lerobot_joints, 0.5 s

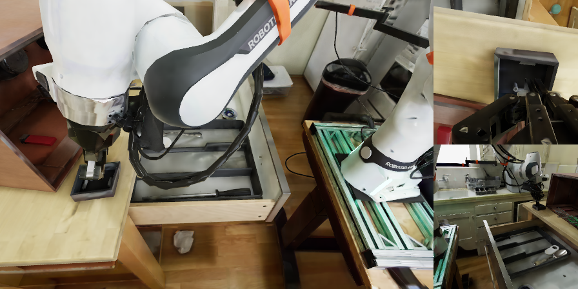R joints -19 31 34 -101 -28 143 17, 715 149 51, 30 6 -95, -20 98 0, 6. Camera 494 381 414, -3 -67 -74, -100 -2 6
{"j1.pos": -19.0, "j2.pos": 31.4, "j3.pos": 34.3, "j4.pos": -101.4, "j5.pos": -28.1, "j6.pos": 143.2, "j7.pos": 16.9, "grip.pos": 7}

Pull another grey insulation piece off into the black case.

{"j1.pos": -18.2, "j2.pos": 33.0, "j3.pos": 33.1, "j4.pos": -101.8, "j5.pos": -29.3, "j6.pos": 145.2, "j7.pos": 17.7, "grip.pos": 0}
